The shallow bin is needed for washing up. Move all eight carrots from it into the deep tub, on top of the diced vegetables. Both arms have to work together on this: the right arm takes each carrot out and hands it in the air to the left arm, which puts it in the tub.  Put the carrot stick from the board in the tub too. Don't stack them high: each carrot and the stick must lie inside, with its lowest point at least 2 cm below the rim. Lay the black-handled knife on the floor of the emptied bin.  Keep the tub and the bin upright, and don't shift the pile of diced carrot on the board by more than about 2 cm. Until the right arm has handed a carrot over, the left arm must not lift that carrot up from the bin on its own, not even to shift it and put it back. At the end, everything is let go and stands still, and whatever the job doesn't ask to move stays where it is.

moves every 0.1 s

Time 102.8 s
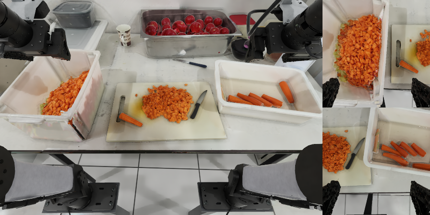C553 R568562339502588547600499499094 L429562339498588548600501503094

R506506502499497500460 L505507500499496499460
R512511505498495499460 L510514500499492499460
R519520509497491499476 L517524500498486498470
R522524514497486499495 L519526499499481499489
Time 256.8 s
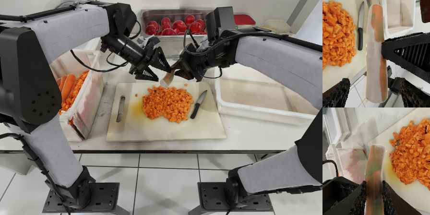C553 R510589359436565541561575474023 L503587351577563493560424477067

hold
hold
L509508496
L518516492
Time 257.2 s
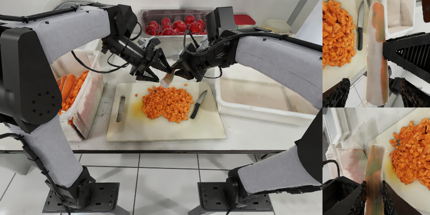C553 R510589359436565541561575474023 L504588351577563492560423477067

L516512493
L509500500504499500500
L500490508506498499500
L497490507506498500500
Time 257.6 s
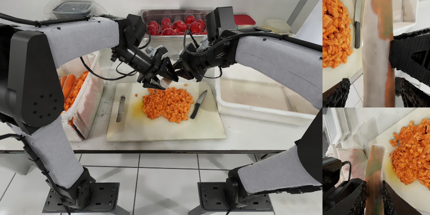C553 R510589359436565541561575474023 L509594347577563488559423478067

L496491505505498500460
L496491505504498500460
L496492504504498501460
L494494504504498502469
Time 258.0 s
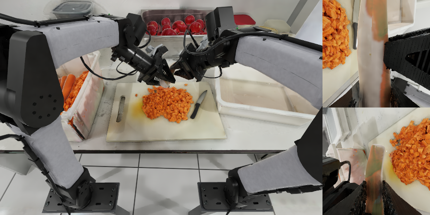C553 R510588359436565541561575474023 L510593347578562489559422478031

L494495504504498502470
R501502499 L495496504503499501470
R502503499 L496497503503499501490
R502504498498502499524 L497498503
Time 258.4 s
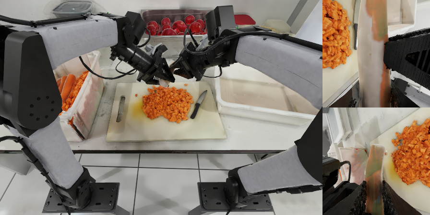C553 R509588359435564541560576476024 L509592348577563491560423478031

R502504498498502499524 L497498503
R502504498498502499519 L498499502
R502503498 L504499498
R501503498 L507499495499503498490
